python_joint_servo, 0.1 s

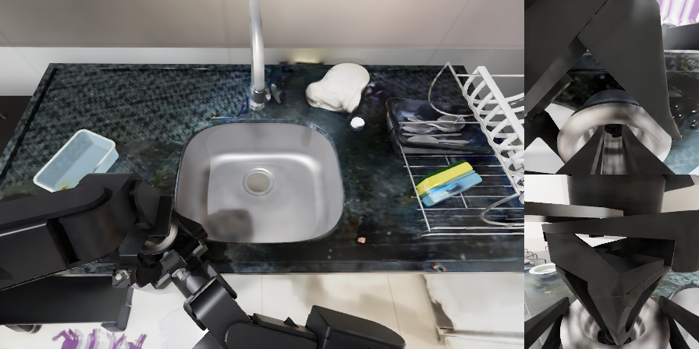R joints -25 -7 72 -91 -14 -31 10, 377 244 68, 72 68 13, 69 -72 0, 87. L joints 96 -49 -108 117 -62 -65 58, 378 244 52, -1 1 -100, -1 100 1, 17. Camera 235 54 553, 46 -2 -89, -1 -100 1
right.servo_j([-0.444, -0.120, 1.248, -1.586, -0.237, -0.549, 0.168])
right.gripper.move(0.087)
left.servo_j([1.682, -0.861, -1.889, 2.046, -1.089, -1.126, 1.004])
left.gripper.move(0.017)

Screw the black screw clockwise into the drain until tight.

right.servo_j([-0.450, -0.115, 1.251, -1.591, -0.244, -0.547, 0.177])
right.gripper.move(0.077)
left.servo_j([1.735, -0.886, -2.004, 2.037, -1.260, -0.821, 1.103])
left.gripper.move(0.011)
